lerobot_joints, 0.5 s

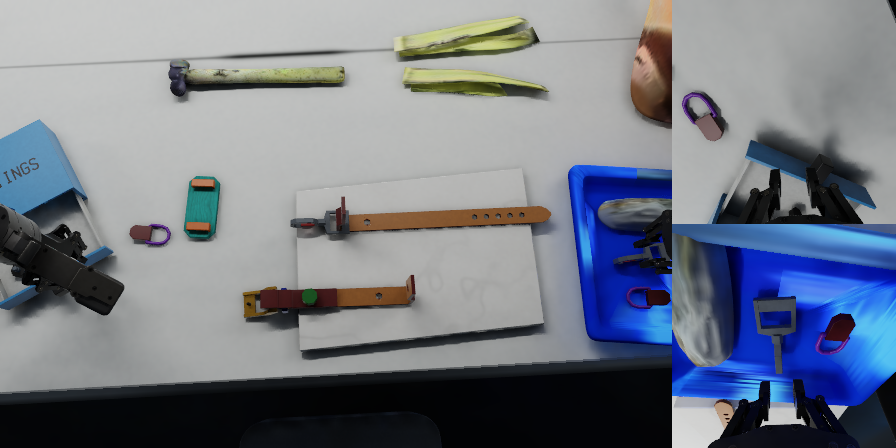R joints 92 60 -121 -54 -145 22 -73, 439 -446 64, -2 34 -94, -100 -9 0, 22. L joints -105 52 129 -77 -11 -11 -67, 466 359 72, 0 -1 -100, -85 53 0, 25. Camera 279 3 850, 28 -2 -96, -6 -100 0
{"right_j1.pos": 92.0, "right_j2.pos": 59.7, "right_j3.pos": -120.8, "right_j4.pos": -53.6, "right_j5.pos": -145.3, "right_j6.pos": 22.0, "right_j7.pos": -73.5, "right_grip.pos": 30, "left_j1.pos": -105.1, "left_j2.pos": 52.0, "left_j3.pos": 128.7, "left_j4.pos": -77.3, "left_j5.pos": -11.5, "left_j6.pos": -11.4, "left_j7.pos": -66.7, "left_grip.pos": 34}

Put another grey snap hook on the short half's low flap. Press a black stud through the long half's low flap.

{"right_j1.pos": 96.2, "right_j2.pos": 58.3, "right_j3.pos": -129.4, "right_j4.pos": -53.9, "right_j5.pos": -141.3, "right_j6.pos": 23.5, "right_j7.pos": -71.2, "right_grip.pos": 30, "left_j1.pos": -103.4, "left_j2.pos": 53.2, "left_j3.pos": 128.2, "left_j4.pos": -72.0, "left_j5.pos": -18.8, "left_j6.pos": 3.4, "left_j7.pos": -68.0, "left_grip.pos": 33}
